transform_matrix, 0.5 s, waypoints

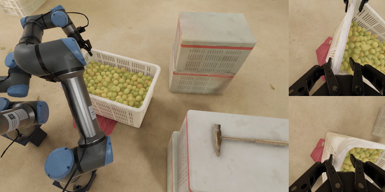R 560 226 277, -1 -47 -88, 49 -77 40, 56. L 342 170 280, 51 -12 -85, 49 -77 41, 56. Camera 42 -585 1073, 48 32 -82, 56 -83 0
right matrix: 0.870 0.494 -0.007 0.560 0.433 -0.770 -0.468 0.226 -0.236 0.404 -0.884 0.277; gripper: 0.056
left matrix: 0.705 0.493 0.510 0.342 0.627 -0.769 -0.124 0.170 0.331 0.408 -0.851 0.280; gripper: 0.056

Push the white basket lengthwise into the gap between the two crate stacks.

right matrix: 0.870 0.494 -0.007 0.560 0.433 -0.770 -0.468 0.222 -0.237 0.404 -0.884 0.279
left matrix: 0.703 0.495 0.512 0.343 0.626 -0.772 -0.113 0.168 0.339 0.399 -0.852 0.282
